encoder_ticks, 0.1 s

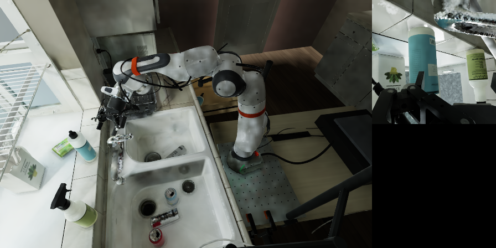R joints -36 17 16 -100 63 113 -104, 695 -65 200, 46 73 -50, -82 57 8, 88. Camera 398 486 900, -9 -61 -78, -99 15 0
1637,2237,2230,906,2760,3338,870,88

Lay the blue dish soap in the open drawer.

1607,2383,2241,1076,2826,3243,778,88
